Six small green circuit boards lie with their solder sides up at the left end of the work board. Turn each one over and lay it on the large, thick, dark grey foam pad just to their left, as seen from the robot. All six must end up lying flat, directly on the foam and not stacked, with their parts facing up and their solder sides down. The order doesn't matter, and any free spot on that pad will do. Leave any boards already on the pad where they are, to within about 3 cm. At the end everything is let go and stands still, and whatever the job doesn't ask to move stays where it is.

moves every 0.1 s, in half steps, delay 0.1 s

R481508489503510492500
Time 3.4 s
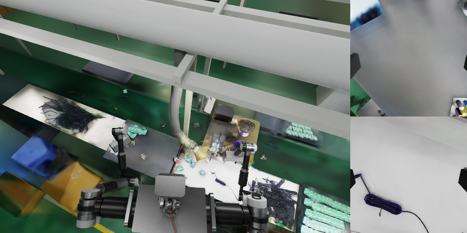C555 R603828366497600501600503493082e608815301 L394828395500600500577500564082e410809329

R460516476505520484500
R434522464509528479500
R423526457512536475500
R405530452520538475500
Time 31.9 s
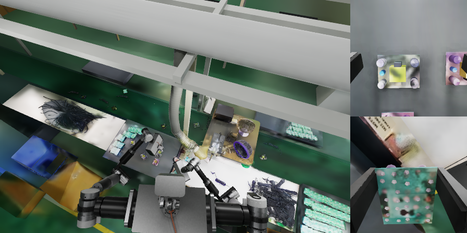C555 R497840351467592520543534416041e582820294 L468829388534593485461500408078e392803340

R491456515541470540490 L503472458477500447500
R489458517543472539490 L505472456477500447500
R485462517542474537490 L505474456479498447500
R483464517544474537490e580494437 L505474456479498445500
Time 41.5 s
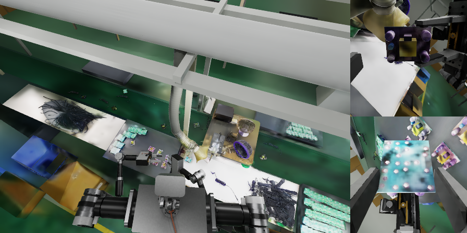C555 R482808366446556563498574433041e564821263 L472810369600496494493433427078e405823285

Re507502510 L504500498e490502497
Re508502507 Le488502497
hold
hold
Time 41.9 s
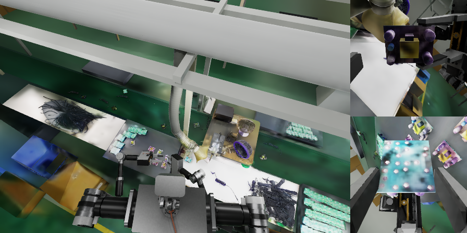C555 R482807366446556563498574433041e564821264 L473809369600496494493433426078e404823285

hold
L518500501500500502492
L536500504500498502492
L540498501e486502499
Re517504519 L536498500498500502500e472504500
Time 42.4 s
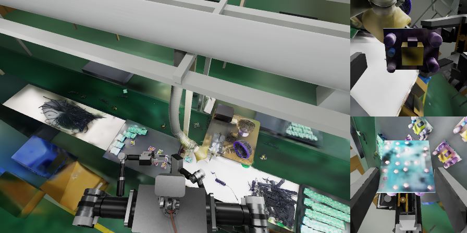C555 R482807366446556563498574433041e565821264 L478809369600497495494433426071e405823285

Re521506523 L526502494
L520498497
L512500499e474502502
L508500500e464502504
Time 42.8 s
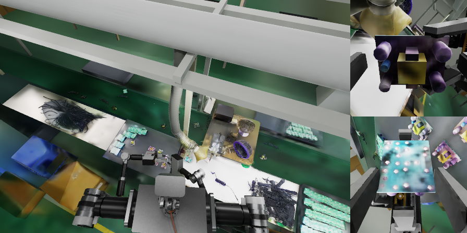C555 R482807366446556563499574433041e567822267 L483809369600498495495432427071e403823285

Re515504517 L502504496500502500470
Re515504515 L500502498500500500470
L500502500500500500489
L500500500500500500491
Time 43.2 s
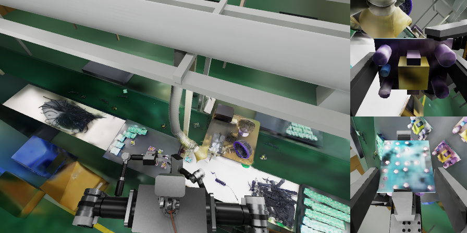C555 R482807366446556563498574433041e568822268 L484809369600498495495432427051e399824285

L500500500500500500491
L500500500500500500491
R502500500500500500522
R504500500500500500522
R512496495500500500508 L486500501
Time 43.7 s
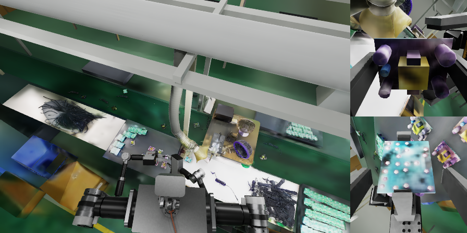C555 R482807366446556563499574433058e568822268 L484809369600498495495432427051e398824285

R517492491 L472500502e462500502
R524502499499498488500 L459508515499498516490e443498518
R531516508499494476500e509500554 L449518525496498532490
R537524514500492466520e510498569 L442518540495496546490
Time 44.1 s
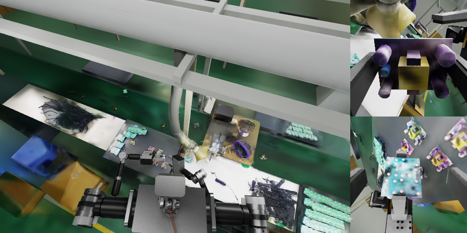C555 R486807365448560561504573432063e570822271 L477810371600505496501431428051e391823288

R543532515501492456520 L437522548495494554490
R543538515503492448505 L431522554494492557490
R545542517504492444500 L430524559492490557490
R547546517506492437500 L428522563492488559490e468468594
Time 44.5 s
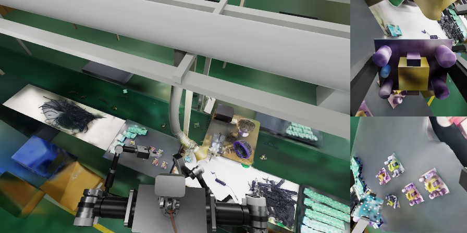C555 R496816368469574559533567433082e571821285 L463816381590544499532432434051e378820303

R549548515508492433500 L426524567490486559490e480462597
R547548515508490433500 L430520566490484557490
R547550515508490433500e512484561 L428522565490482557490
R547550515506492436500 L432522562492482557490
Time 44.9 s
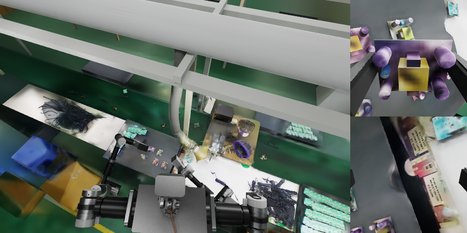C555 R507827371504578562565545439082e572819297 L448822394563578502566449445051e373811323

R547550517506492437500 L436522558492484557490
R541546515507492445500 L443520552494486557490
R539544516507494449500e496502492 L447518547494486559490
R533540516503494460500e490508475 L458518537495488550490e534460558
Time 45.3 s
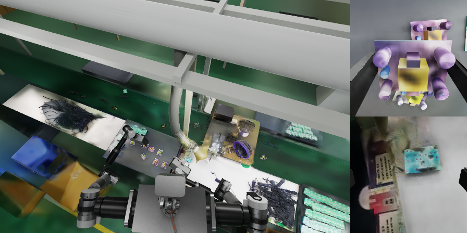C555 R516837375533567567582515444082e573816304 L433828405524597501588479457051e373801340

R527538510502496470500 L470518530497492540490e535472542
R519528511501498484500 L487520515497496520490
R511522513e496510468 L498518506
R507512510e494510468 L500512500
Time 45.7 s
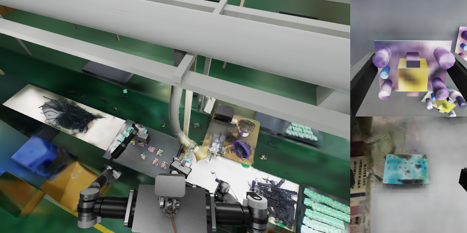C555 R521844377543559569585500447082e572817301 L428832410500600500593499462051e378795348

R504508496 L500504498
hold
hold
hold
R507514512500500500490 L500514502
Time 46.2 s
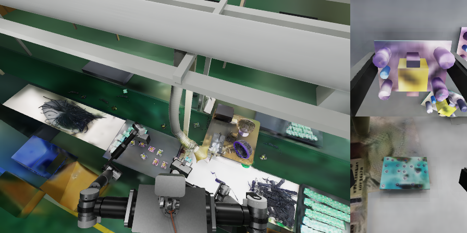C555 R522846378543559568585500447082e572819298 L428833410500600499593499462051e378796347

R511526523500502500490 L500530502
R514528525e497506480 L500534498
R511526523e496508472 L498532498
R511526511 L500524498
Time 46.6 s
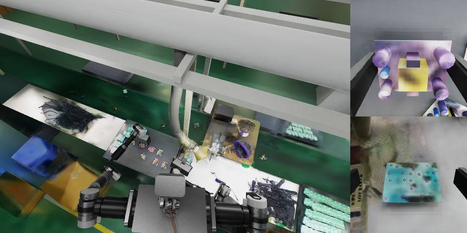C555 R523850382543559569585500447074e572819297 L428838410501600500593499463051e378797346

R508516507 L500518498
R504508506 L500510500
R504506504e495504478 L500506500
R502502502500500502468e493504478 L500502500500500500520
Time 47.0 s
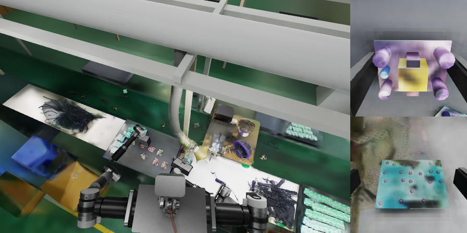C555 R524853384543559569585500447073e572819295 L428841410501600499593499463051e377798345

R502504496500500502468 L498502500500500500520
R500500500500500500489 L500500500500500500507
R500500500500500500491
R500500500500500500491
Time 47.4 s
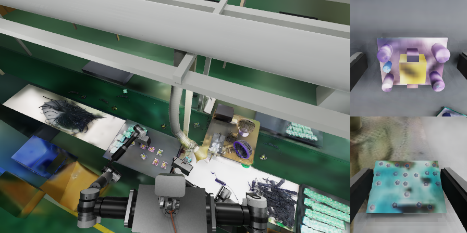C555 R525853384543559568585500447051e571820293 L428842410501600499593499463071e377798345

R500502500500500500491
R496488494 L500484500
R493476488 L500468500
R481466485501502512490 L511458491503504484500
R469462484500502524490 L521454483506508468500
R459458485498504536490 L528458468507512453500
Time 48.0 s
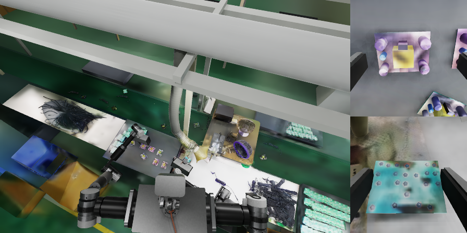C555 R522848382540561568584505446051e570820292 L430835408509600501591492460071e376799343

R455456485499506546490 L538458460507514445500
R451452483499506554490 L543462451508514443500e491552420
R447450481500508558490 L547464447510516443500e505554414
R443448482498508564490 L552468441510516441500
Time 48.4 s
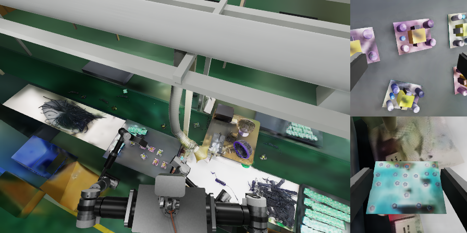C555 R512838378519572566575534443051e568820287 L439826400547588503576461449071e372807330

R441446482496506568490 L554468438510516443500
R445446483496508568490e504504468 L556470436510516443500
R445448483496508566490e508506469 L558470436510516443500
R447450485496506562490 L558474436510514443500
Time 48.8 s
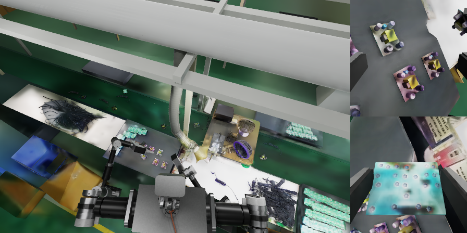C555 R498826375483574565546564438051e566821279 L452818387580560501546439435071e376817310

R449452483494506561490 L558474438510512441500e562532408
R455458485493506553490 L555476444506508441500e571524415
R459462487495506548490e510504469 L553476451504506442500
R465468490496504538490e515504481 L546482459503506452500
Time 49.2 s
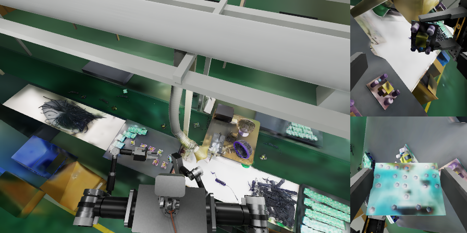C555 R487815372455563564513575435051e566822270 L464812374598520496511432427071e387823293

R473476490496502528490 L544488465501504460500
R484484493497500514490 L535494482501502478500
R492494497 L528498494500500494500
R496496500 L516498499
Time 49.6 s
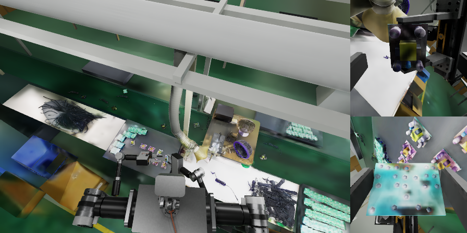C555 R482811370446557563499574433051e568822267 L472809369600496494493433426071e396824285

Re506502508 L506498500
Re508502507
hold
hold
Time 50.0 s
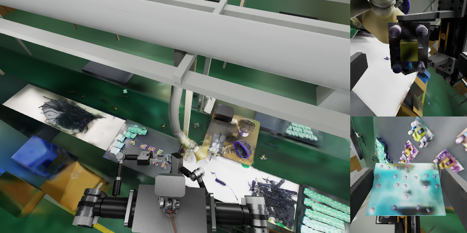C555 R482811370446556563499574433051e568822268 L473809369600496494493433426071e397824285

hold
L516502501500498500490
L532502502498496500490
L538500500
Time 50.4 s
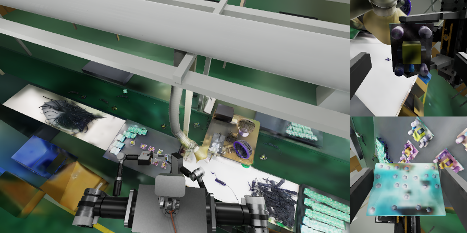C555 R482811370446556563499574433051e568822268 L475809369600497496494433426063e398824285

L536500500e494502496
Re515502513 L528500498e480502499
Re517504515 L518502495
L510500497
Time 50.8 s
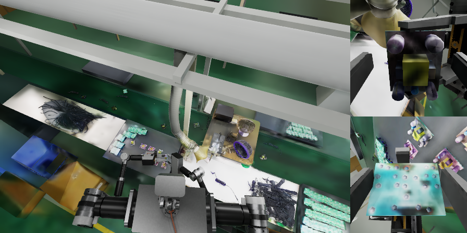C555 R482811370446556563499574433051e569822269 L482809369600496496495432426061e398824285

L506500500
L504500500500498500470e482500499
L502500500500498500470e482500499
L500502498500502502490
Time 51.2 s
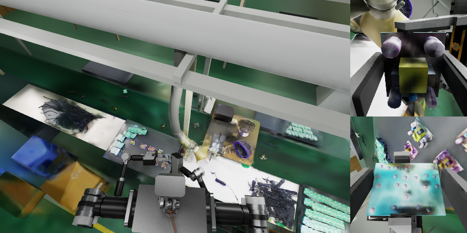C555 R482811370446556563499574433051e570823270 L484809369600496497495432427042e397824284

L500500500500500500491
L500500500500500500491
L500500500500500500491
R502500500500500500522
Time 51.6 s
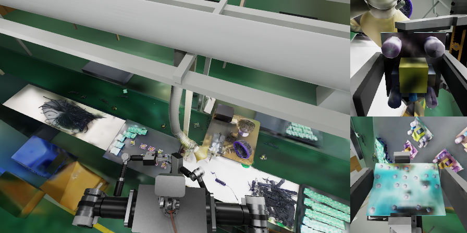C555 R482811370446556563499574433051e570823270 L484809369600496497495432427041e396824284

R504500500500500500522
R510496495500500500508 L486502499
R517492491e520504505 L472502500
R519494491e526504504 L465506518497498516490e457498521
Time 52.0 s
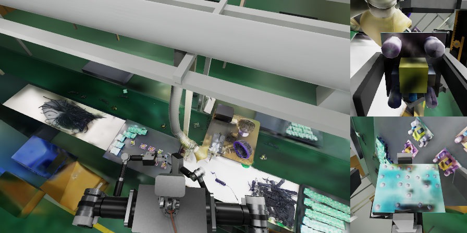C555 R483810369446556563499574433073e571823270 L482809369600496497495432427041e395824285

R522498493502498500500 L466510532496498532490e446496541
R522502493500496500500 L465512546495496546490
R522508493500494500500 L464514558493494555490
R520508493500492500500 L464512566494492557490
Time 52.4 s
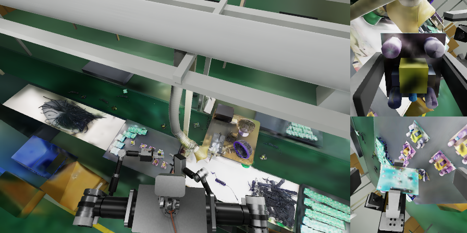C555 R487809367444556562501574433073e577824271 L474813377597523499516430431041e385822295

R520512495500492498500 L466512572492492557490
R518512495500492498500e522502493 L469512578490490557490
R518512495500492500500e521502489 L467514582490486557490
R516514495500492500500 L469514580490486557490e518442621
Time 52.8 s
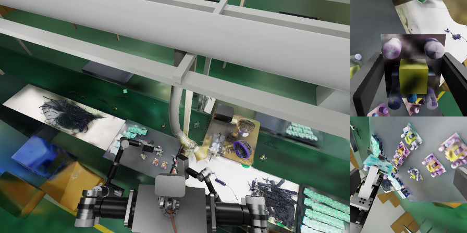C555 R490811366441556558505574433073e583824271 L467817392579562502550438439041e380814319

R516516495500492500500 L471514580490484557490e531434618
R514514497500492500500 L479512577490484557490
R514514497500492500500 L479516573490484557490
R512512497500492500500 L480516567494486557490
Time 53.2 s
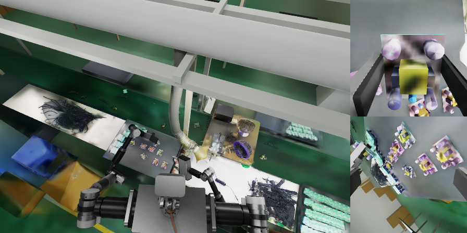C555 R493814364437555554509575434073e589824270 L460822408545590502579462452041e385801342

R512512499500492498500 L480520559494488557490
R510510499e506500494 L485524547495490550490
R508508500500496500500e499500488 L490526537497492542490
R502504498 L497532518497496522490
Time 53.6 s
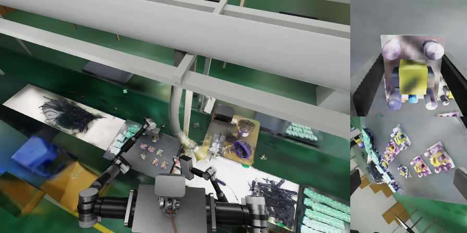C555 R495816364435556551513575435073e593824270 L455827419507600500592494461041e395787357

L500538506
L500540500
L500538498
L500534498
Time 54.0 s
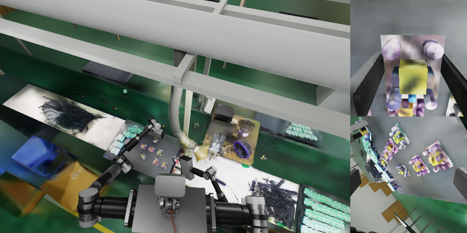C555 R495816364434556551513575435073e592824270 L455835421501600500593499463041e398786358

L500532498
L500524498
Re489500491 L498518500
Re487500489 L500510500
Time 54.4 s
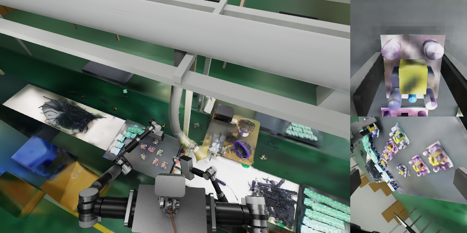C555 R495816364434556551513575435073e592824269 L455840421501600499593499463041e398787357

L500506500
L500502500500500500520
L500500500500500500520
L500500500500500500507
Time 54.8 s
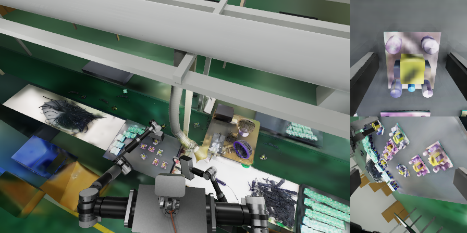C555 R495816364434556551513575435073e591824268 L455842421501600499593499463057e398788357

hold
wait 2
L500484500
L500468500
L500450500
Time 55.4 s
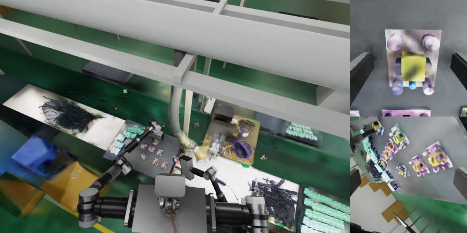C555 R495816364434556551513575435073e591824268 L455840421500600499593500462060e398787357

L500438500
L502442504
L502452504
Re489500491 L502468502e508494503
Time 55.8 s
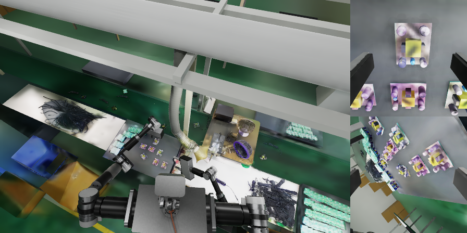C555 R495816364434556551513575435073e591824268 L455829421500600499593500462060e398784359

Re489500491 L500482500e506500500
L500492500
hold
hold
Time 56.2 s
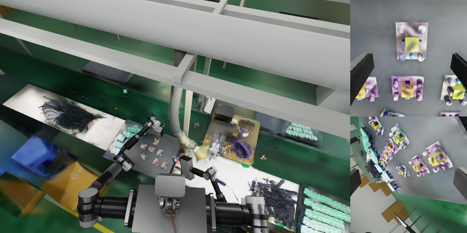C555 R495816364434556551513575435073e590824267 L455825421500600500593500463060e399783360

hold
hold
hold
hold
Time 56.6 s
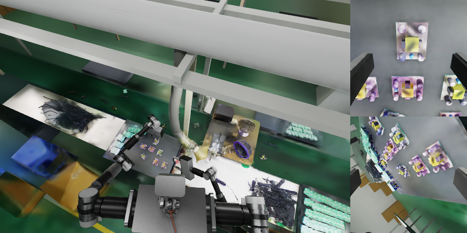C555 R495816364434556551513575435073e590824267 L455825421500600500593500463060e399783360

hold
hold
hold
hold
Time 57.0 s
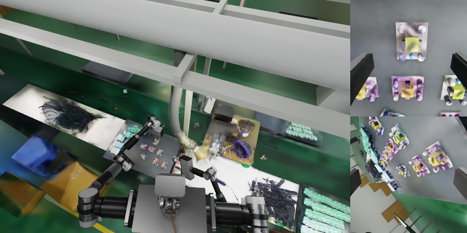C555 R495816364434556551513575435073e589824267 L455825421500600500593500463060e399783360

hold
hold
hold
hold
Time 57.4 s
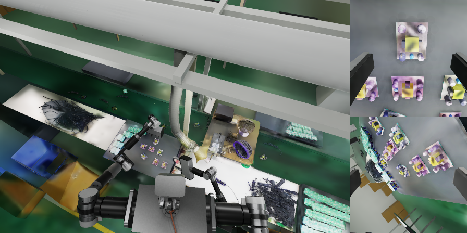C555 R495816364434556551513575435073e589824267 L455825421500600500593500463060e399783360

done
